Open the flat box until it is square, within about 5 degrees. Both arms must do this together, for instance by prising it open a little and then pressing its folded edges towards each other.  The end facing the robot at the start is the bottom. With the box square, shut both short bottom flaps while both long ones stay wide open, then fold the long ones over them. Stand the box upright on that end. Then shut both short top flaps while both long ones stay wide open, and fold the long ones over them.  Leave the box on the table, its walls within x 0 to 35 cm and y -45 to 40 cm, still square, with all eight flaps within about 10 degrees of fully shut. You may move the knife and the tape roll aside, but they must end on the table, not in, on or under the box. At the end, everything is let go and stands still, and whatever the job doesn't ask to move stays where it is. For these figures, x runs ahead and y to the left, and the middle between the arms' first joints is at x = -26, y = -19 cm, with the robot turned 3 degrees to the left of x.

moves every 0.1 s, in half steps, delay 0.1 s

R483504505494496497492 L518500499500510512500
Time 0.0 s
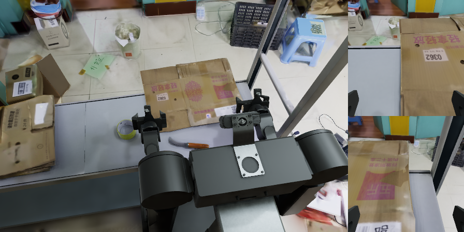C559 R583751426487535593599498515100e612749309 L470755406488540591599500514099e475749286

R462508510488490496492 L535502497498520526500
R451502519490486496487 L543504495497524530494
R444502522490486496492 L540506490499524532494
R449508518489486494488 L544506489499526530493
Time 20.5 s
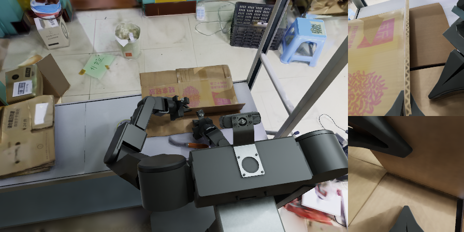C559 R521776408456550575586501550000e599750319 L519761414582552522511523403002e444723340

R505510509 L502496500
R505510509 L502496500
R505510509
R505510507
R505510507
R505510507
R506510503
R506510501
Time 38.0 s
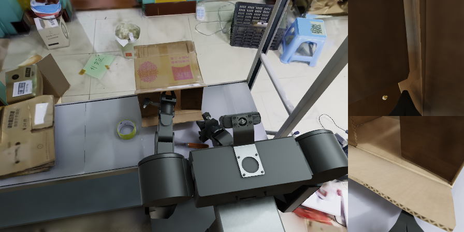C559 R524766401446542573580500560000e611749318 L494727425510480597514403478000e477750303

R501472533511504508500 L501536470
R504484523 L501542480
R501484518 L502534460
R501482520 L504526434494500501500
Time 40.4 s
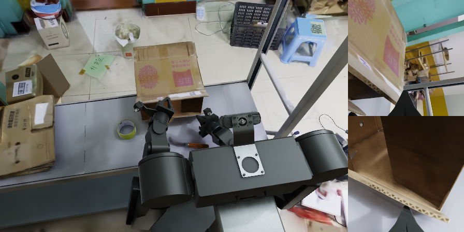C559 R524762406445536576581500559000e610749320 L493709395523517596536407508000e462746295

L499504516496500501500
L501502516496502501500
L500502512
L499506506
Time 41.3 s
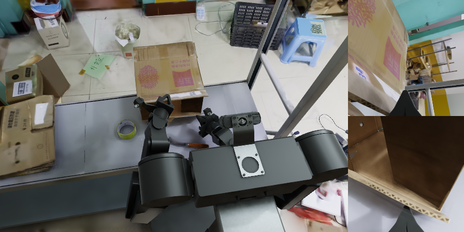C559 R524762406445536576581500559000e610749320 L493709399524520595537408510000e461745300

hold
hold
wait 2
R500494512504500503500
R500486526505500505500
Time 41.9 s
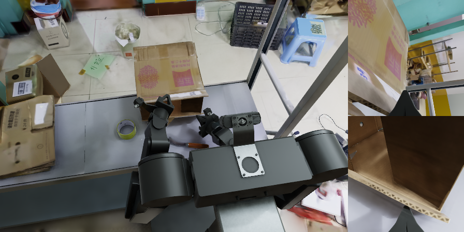C559 R524762406445535576581500559000e610749321 L493710399524520595537408510000e461745300

R500486536505500505500
R500486538506500503500
R499496532504500503500
R498500528
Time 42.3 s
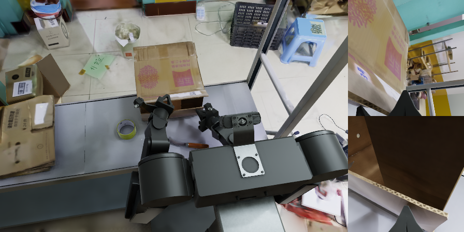C559 R524759413444530577581499559000e609748325 L492710399524520595537408510000e461745299

R498504526502500502500 L504526490498496502500
R498502526 L507552483498494502500
R521508493493508509500 L510572475496496499500
R541508460487516518500 L505572479494498497500e534506424
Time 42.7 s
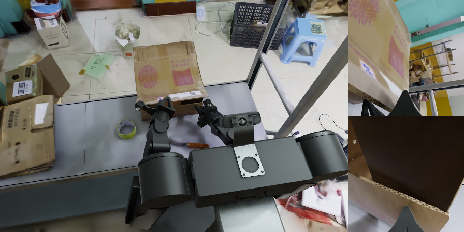C559 R523758418443527578581501559000e608748327 L493714397521519596539408509000e462745294

R543510444487514516500 L500552486
R539512447485514520500 L497554493496496497500
R549498469486518526500 L499562496
R554496490485520528500 L498582500494496497500
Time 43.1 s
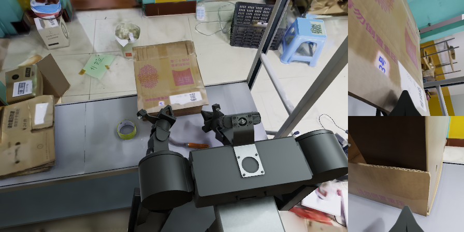C559 R531760411448528581586517549000e610749317 L494724394522518596540409509000e464745283

R552504502483518528500 L497586506492496497500
R550502516483518530500 L497576522495498495500
R550504518483518528500 L495570530495498495500
R528508517484512522500 L493562541494496497500
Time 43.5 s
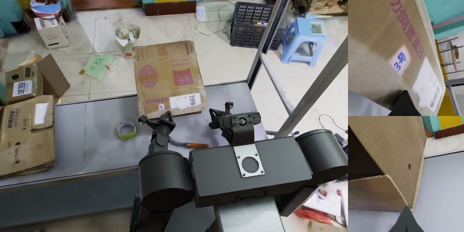C559 R541760415454527584585541534000e609749312 L493738396522520595540409510000e465745279

R507512517485504518500 L494548554
R497512522487502516500 L498526554
R499508532490502515500 L499520544e521512536
R497506534487502516500 L502512537e522510530
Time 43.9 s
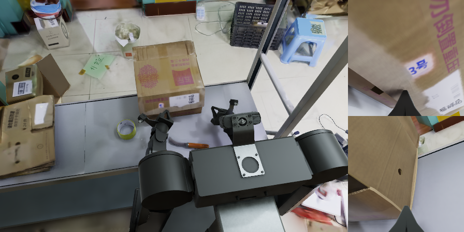C559 R543761418453528583579555526000e607750313 L491747405521522595540409513000e465746285

R499510534487502516500 L500506536
R497510532487502516500 L496500536
R499512532487502516500 L498498538
R500510528488502514500 L481494503503502496500
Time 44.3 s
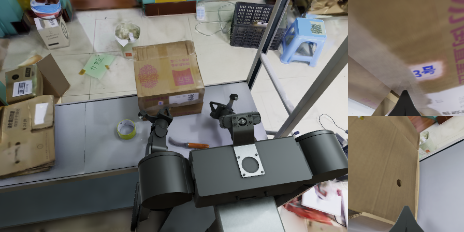C559 R541761425449529581571567520000e603750318 L490749411521523595539409513000e466747289

R500510524490502511500 L462490470501504496500
R499508520492502511500 L447494449498502498500
R499510520490502511500 L432494459
R499508520490502513500 L428492479500502500500
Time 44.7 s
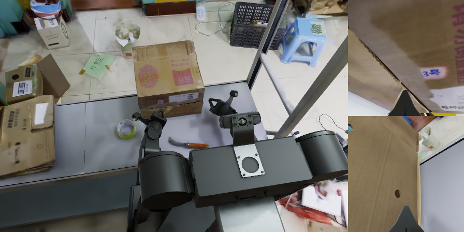C559 R541762430448530580565574515000e601750323 L483750407524523594536408513000e462745286

R499506522490502513500 L423494488500504500500
R500508512493502505500e507496517 L447498492
R502508512495502505500e509496518 L445510491496500501500e487492490
R500508514495498507500 L443510489497504495500e484490487
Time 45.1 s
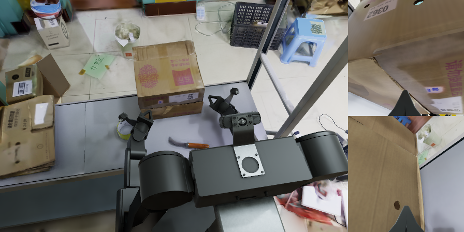C559 R541762434447529580559580509000e599750326 L472748404527523594537408512000e454741282

R503512519491498507500 L417510489498500498500
R506510513493500503500 L441512491
R506508515495500505500 L445512500494500499500
R505512519493502509500 L444510507495508495500
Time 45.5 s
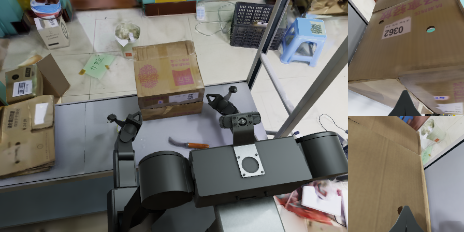C559 R539762436444529577554584507000e598749329 L461749403530524592535407512000e449738281

R506510523491502509500 L423510514496506499500
R499508522490500511500e504494527 L432504544496506499500
R496508524490500511500e506492529 L466510563493510495500
R498512524491498509500 L484512576493514493500
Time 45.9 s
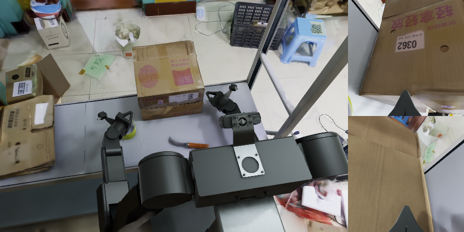C559 R538762441442529576547588502000e597748333 L450751407537527589534407514000e442735287

R500514524491498509500 L488514575493514495500
R500518524489496506500 L485520572491512494500
R500516526489498508500 L489518573493512493500
R505510519495500503500 L491514545495506495500e505494557
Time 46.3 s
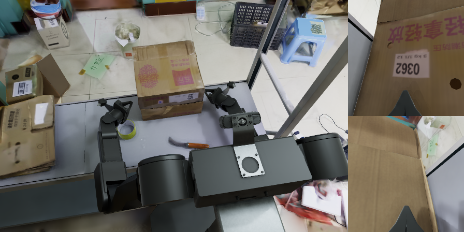C559 R536764446438530573541591497000e597747339 L449753422549529582532406514000e439733305

R499512518493496503500e508490526 L497524544495504495500
R491516519491494507500 L506536554497506495500
R496514528491494505500 L512538569495506493500
R501512518493496503500 L519524547497504495500
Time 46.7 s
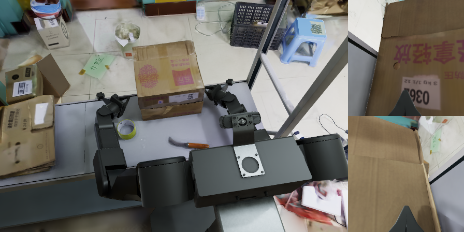C559 R535764450435529570536593494000e596745345 L445757431552530580531406515000e438730317

R504516513494496501500 L515532533494502497500
R502518510494496501500 L518532529
R504514515494496499500 L523528534497504495500
R502510512496496501500 L525518532501504496500
